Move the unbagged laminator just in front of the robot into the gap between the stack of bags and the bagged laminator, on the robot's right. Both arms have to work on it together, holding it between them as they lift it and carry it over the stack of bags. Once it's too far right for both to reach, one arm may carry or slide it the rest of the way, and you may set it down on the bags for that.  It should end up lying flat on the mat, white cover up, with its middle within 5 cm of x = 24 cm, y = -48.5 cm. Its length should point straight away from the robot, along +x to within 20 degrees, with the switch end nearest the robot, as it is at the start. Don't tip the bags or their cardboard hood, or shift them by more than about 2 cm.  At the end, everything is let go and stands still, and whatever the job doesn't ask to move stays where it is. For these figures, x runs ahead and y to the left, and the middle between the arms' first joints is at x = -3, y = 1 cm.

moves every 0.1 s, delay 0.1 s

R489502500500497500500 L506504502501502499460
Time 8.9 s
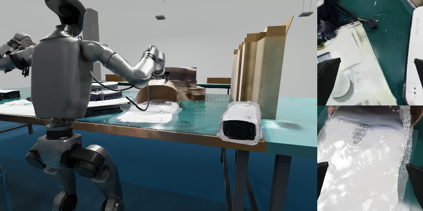C511 R495517482494560580600503506082e481507413 L362499507553559561576498435082e328492449

R479503500499495500500 L511509503501503499460
R467505500498492499500 L519513505502506498460
R460507500498491499500 L523516505502508498460
R459507500498490499500 L523516506503508498465
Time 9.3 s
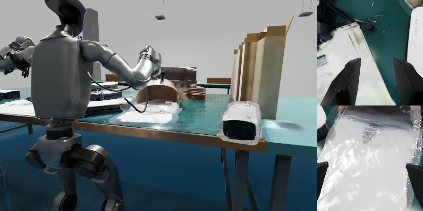C511 R487518482489561579599503512082e480508414 L365502509556557560574497433026e329494449

R459507499498490499500 L523516506503508498482
R458507499498489499500 L524516506503508497500
R459508499498490499500e496507509 L523515506503507498500
R459508499497490499500e498503508 L523515506503507498500
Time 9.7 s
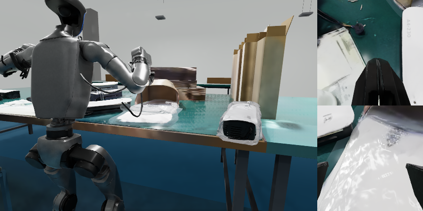C511 R473520482480561577597501524082e478512417 L373508511564554555568496427000e329496449

R456509498497489500500 L522516507504507498500
R455509498497488501500 L521515507504507498500
R455509497497488500500 L522515507504507498500
R454509497497488500500 L522516507504507498500
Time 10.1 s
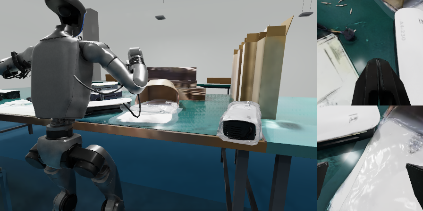C511 R460522482474563573594500534082e478513420 L381514513570550551561495421000e330498452

R455509497496488501500 L521516507504507499500e503498510
R455510497496488501500 L521516507504507499500e504499512
R456509497496489501500e506489510 L521516507503507498500
R458509497497489501500e507488510 L520514506503506498500
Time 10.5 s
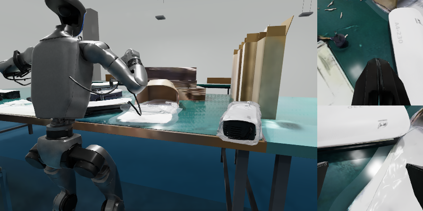C511 R445524483465565568589499546082e477513425 L388520515575547547555496416000e331499455

R470507497497492501500 L513512503502504499500
R474506497498494501500 L511510502502504500500
R479505498498495500500 L510506503503504500500
R479504498498495501500e502493510 L511504503503504499500
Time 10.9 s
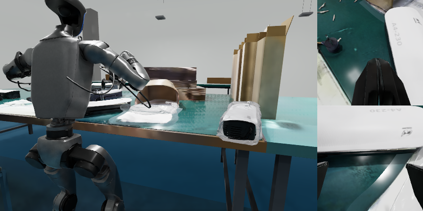C511 R435526482460566563584499554082e479509428 L393525516578545544551496414000e333501458

R481504498498495501500e503492508 L509504502502504499500
R485504498498496501500 L508502502503503499500
R487503499499497501500 L507500503503503500500
R489502499 L507499502503502500500
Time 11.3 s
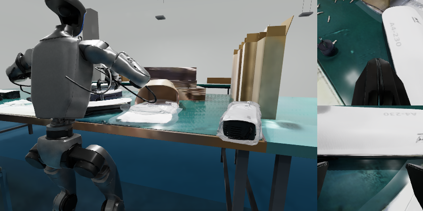C511 R430527482457567560581500558082e479508432 L395528517580544542548496412000e335504460

R490501500500498500500 L507498502503502500500
R489501499499497500500 L507499502503502499500
R490501499499497500500 L506497503503502499500
R493502499e501496504 L504496502503502499500
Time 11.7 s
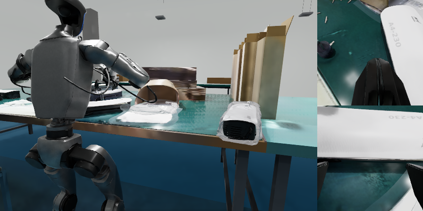C511 R427527482456567560580499560082e478508434 L397529517580543541547496412000e336505461

R496501499e502496501 L503495501503502500500
L503494501503502500500
R498499500 L503494501
L503494501
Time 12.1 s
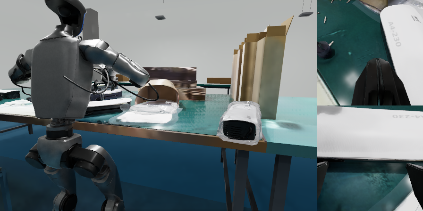C511 R426528482455568558580501560082e479507435 L397529518581543540546497411000e336506461

L502495500
L502496500
L501497500
L500498501
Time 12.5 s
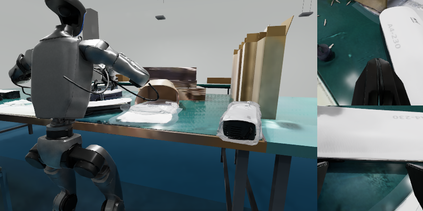C511 R426528482455568558580500561082e479507435 L398528518581542540545498411000e336506461

hold
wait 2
R497514504 L504513497499507502500
R494527508499500500500 L509526493499514505500
R495537510498501498500 L510539491498519507500
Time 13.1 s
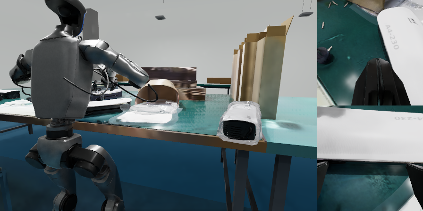C511 R424530482454567558579501561082e477509434 L399529517583542536540499408000e337506463

R498538510499501496500 L508544489497521508500
R498539508499501497500 L506544490497521509500
R498537507499501498500 L504544491497521509500
R498536505 L502544492497521509500
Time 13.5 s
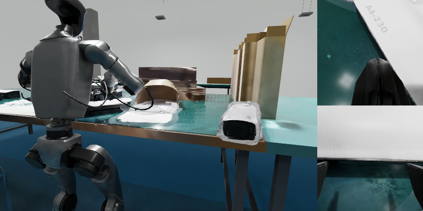C511 R423543485456569557580501560082e473516432 L403541515586549514516501401000e343511468

R498534503499500498500 L500542492498520509500
R498523501 L498531494498514507500
R498518500 L497524495498511506500
R498516499 L498520496498510505500
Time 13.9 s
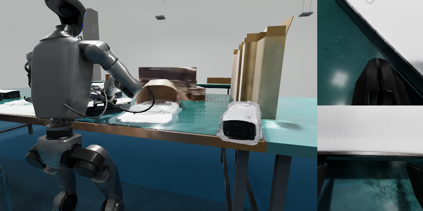C511 R423554486458571556580500560082e471518431 L403553513583555496495500400000e351514473

R496511501 L501515495499507503500
R495505502 L501509493499503502500
R495501502 L503504492
R495500503 L505502492
